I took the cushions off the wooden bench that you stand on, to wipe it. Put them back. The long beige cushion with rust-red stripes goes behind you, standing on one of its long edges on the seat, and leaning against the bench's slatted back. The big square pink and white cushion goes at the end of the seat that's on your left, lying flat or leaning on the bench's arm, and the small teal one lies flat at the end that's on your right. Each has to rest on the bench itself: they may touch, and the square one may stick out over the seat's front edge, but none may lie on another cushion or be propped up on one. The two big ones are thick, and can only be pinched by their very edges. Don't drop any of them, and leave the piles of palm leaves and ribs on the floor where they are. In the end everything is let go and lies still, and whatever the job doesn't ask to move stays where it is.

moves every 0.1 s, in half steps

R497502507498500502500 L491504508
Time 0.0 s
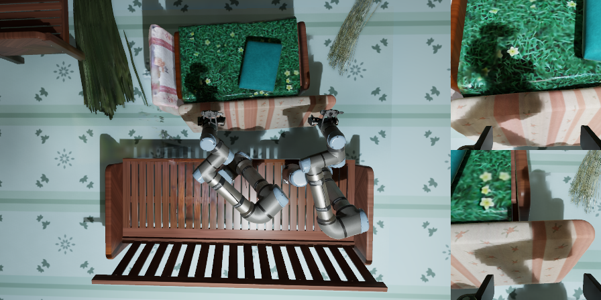C593 R613875290501588547600498501088 L464869291499586550600502498087

R492504512499500506500 L482506515498500500500
R489506518497498509500 L474510523
R486506523498498511500 L468512528496500501500
R484508525496498511500 L465512531
R484508525496498511500 L465512531496500501500
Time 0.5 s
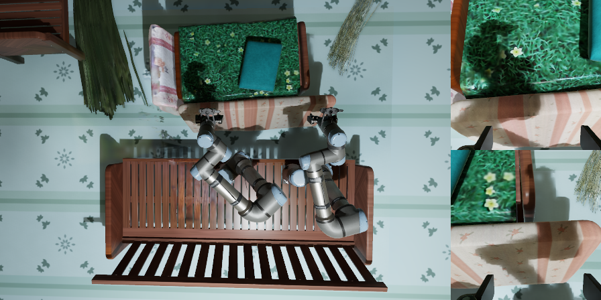C593 R612876292498589546600502502088 L460871294499587549600502498087

R482508526496498511500 L465512531496500499500
R484506523498498511500 L467510528
R484506523498498511500 L467510530496500499500
R484506525498498511500 L467510530
R484506525496498511500 L465510531496498501500
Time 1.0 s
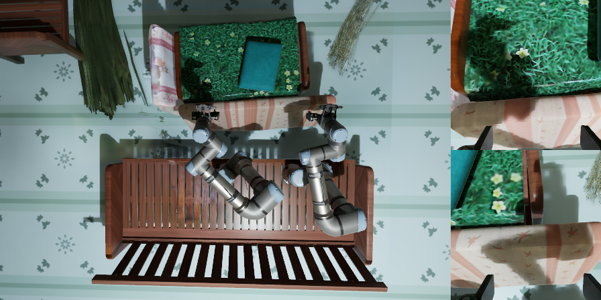C593 R609878295492590544600507503088 L455873298500588547600501498087

R485506527496498511500 L465510531
R485508527496500513500 L465512533496498501500
R485508527496500513500 L463512533494500501500
R484508525496500513500 L463512533
R486506523498498511500 L467510530
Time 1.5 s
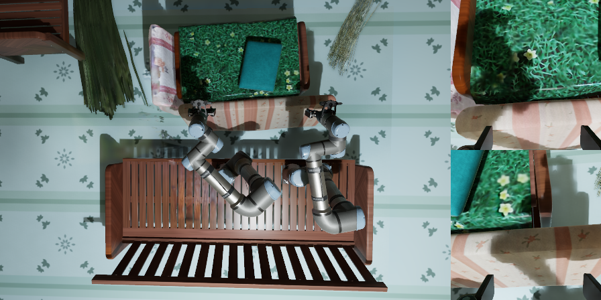C593 R607879299486590542599514503088 L450875303499589545600501499087

R486506523498498511500 L467510530496500501500
R484506525498498511500 L467510530
R484506525496498511500 L467510530496500501500
R484506525496498511500 L465512531
R484506525496498511500 L465512533496500499500
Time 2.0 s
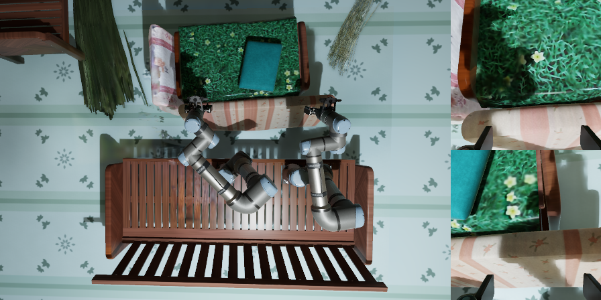C593 R605880302482590540598519503088 L445876307499590543600501499087

R484508525496498511500 L463512533
R483508528496498513500 L463512533496498499500
R484506525498498511500 L467510530
R484506525498498511500 L467510530496498501500
R484506525498498511500 L467510530
